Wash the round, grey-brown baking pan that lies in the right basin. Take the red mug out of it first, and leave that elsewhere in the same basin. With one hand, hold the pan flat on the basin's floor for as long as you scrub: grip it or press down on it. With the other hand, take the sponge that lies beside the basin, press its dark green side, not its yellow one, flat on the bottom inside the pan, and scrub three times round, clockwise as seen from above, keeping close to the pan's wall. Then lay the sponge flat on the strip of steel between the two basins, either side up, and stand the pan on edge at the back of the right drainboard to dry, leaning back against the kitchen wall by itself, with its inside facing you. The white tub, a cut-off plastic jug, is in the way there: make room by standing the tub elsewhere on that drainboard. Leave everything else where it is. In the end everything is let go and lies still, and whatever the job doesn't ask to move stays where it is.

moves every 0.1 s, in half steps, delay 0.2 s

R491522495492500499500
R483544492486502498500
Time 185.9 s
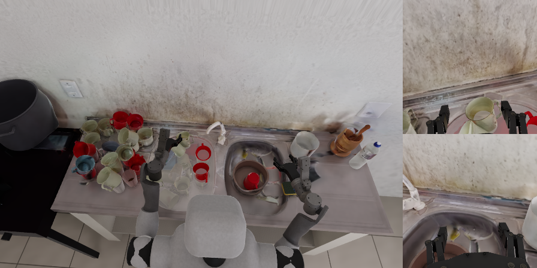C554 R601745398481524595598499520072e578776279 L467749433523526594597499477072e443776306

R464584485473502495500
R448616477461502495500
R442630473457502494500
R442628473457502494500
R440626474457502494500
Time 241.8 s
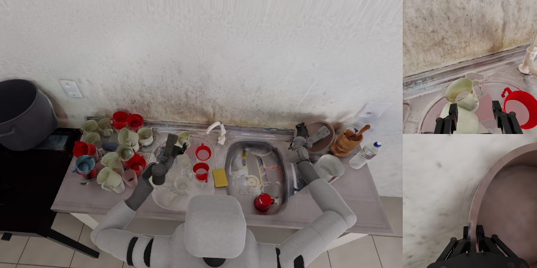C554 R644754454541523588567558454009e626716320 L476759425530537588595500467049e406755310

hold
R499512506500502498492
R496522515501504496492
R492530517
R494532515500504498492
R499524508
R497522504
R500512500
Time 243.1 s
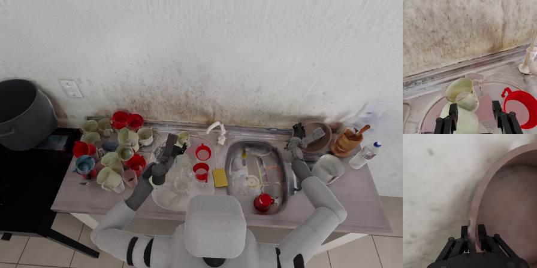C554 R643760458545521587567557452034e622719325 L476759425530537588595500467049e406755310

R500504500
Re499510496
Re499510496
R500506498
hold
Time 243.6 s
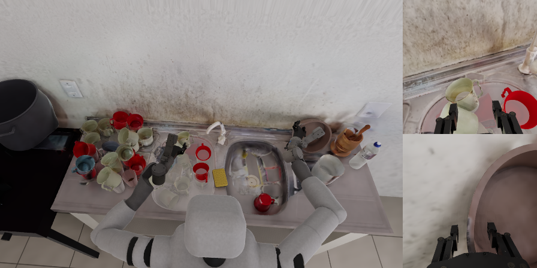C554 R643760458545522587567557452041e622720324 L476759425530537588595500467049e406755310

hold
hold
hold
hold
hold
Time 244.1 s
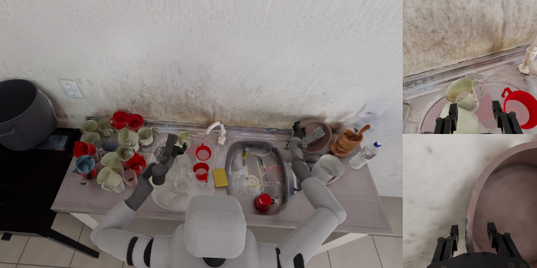C554 R643761457545522587567557451041e622720324 L476759425530537588595500467049e406755310

hold
R490494483
R481490464
R475482447
R469478437
R457464421
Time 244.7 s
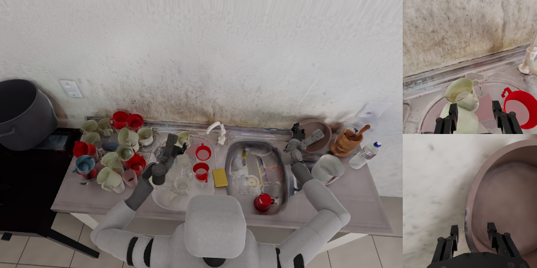C554 R640759451545522586566556451041e626718319 L476759425530537588595500467049e406755310

R449454406
R457458423
R469472448
R484486474
R495494491
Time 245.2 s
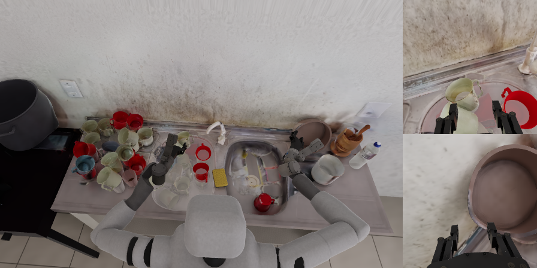C554 R631751433545522587567556451041e634713307 L476759425530537588595500467049e406755310

R502496498
R504496499
R502498500
hold
hold
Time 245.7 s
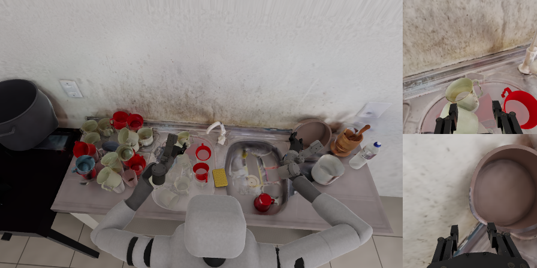C554 R630750432544522587567557451041e634712306 L476759425530537588595500467049e406755310

hold
hold
hold
hold
hold
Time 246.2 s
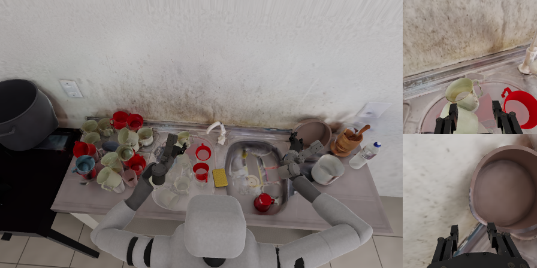C554 R630750431545522587567557451041e634712306 L476759425530537588595500467049e406755310

hold
hold
hold
hold
hold
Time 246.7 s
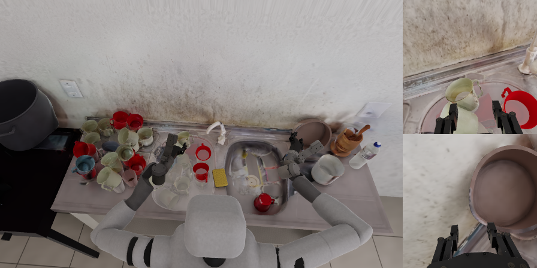C554 R630750431545522587567557451041e634712306 L476759425530537588595500467049e406755310

done
